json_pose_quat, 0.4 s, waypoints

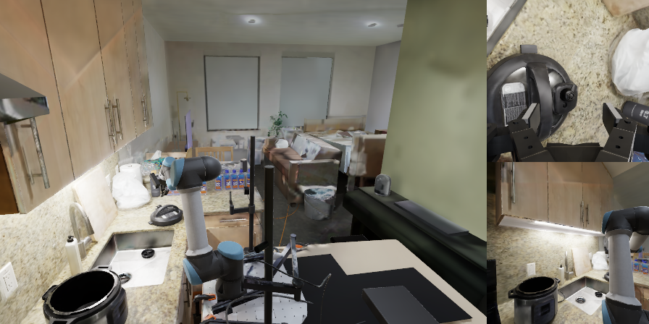R 404 -628 394, 35 -47 -81, 48 -65 58, 63. Camera 91 998 1042, -14 -95 -28, -99 15 0
{"arm": {"position": [0.404, -0.628, 0.394], "rotation": [0.291, 0.903, 0.299, 0.100], "gripper": 0.063}}

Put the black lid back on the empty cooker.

{"arm": {"position": [0.377, -0.684, 0.303], "rotation": [0.149, 0.941, 0.299, 0.051], "gripper": 0.064}}
